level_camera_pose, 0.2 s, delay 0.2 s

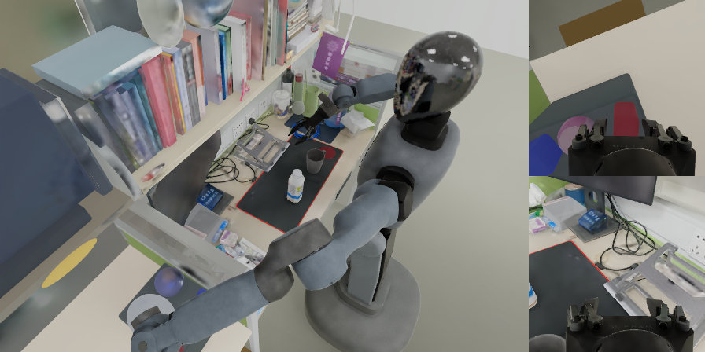R 134 1018 1085, -73 61 -30, -38 0 93, 67. L -252 981 206, -13 98 17, -81 0 -59, 50. Camera 1158, 0 76 65, 100 0 0
R534755521427561470462500593067 L437745301487598517419500441050

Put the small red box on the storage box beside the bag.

R534755521427561470462500593068 L437737302487598517419499441050
